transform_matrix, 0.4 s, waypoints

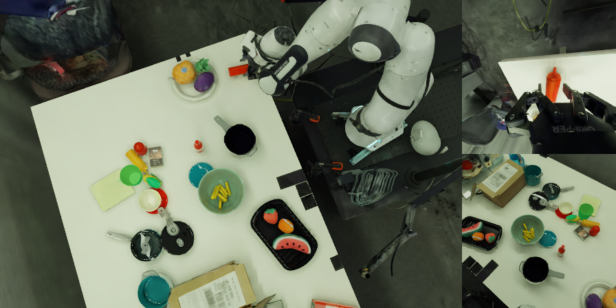R 354 -380 32, 27 -23 -94, 12 97 -20, 58. Camera 621 225 1452, -7 -20 -98, -95 33 0
matrix: -0.955 0.119 0.271 0.354 0.056 0.972 -0.227 -0.380 -0.291 -0.202 -0.935 0.032; gripper: 0.058

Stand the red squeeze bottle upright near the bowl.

matrix: -0.955 0.100 0.278 0.360 0.036 0.973 -0.227 -0.385 -0.293 -0.207 -0.933 0.027
